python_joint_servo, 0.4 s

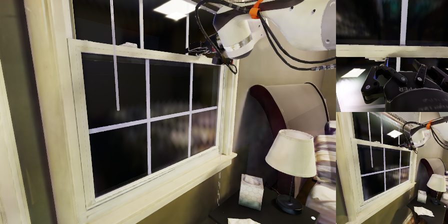R joints 21 16 -36 -75 63 161 -55, 813 -124 818, 98 3 -18, -4 100 -1, 88. Camera 219 536 692, 74 -64 -20, -65 -76 1
arm.servo_j([0.367, 0.285, -0.621, -1.311, 1.092, 2.814, -0.966])
arm.gripper.move(0.088)

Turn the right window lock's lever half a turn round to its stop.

arm.servo_j([0.404, 0.209, -0.630, -1.393, 1.061, 2.840, -0.975])
